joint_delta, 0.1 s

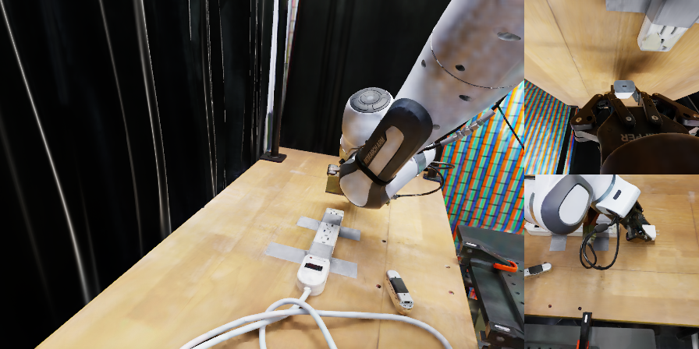R joints 53 58 -55 -139 48 170 53, 450 -246 52, 2 -60 -80, 100 3 0, 43. Camera 430 578 426, 29 -87 -40, -94 -33 4

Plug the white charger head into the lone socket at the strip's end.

R471338452482475412408460
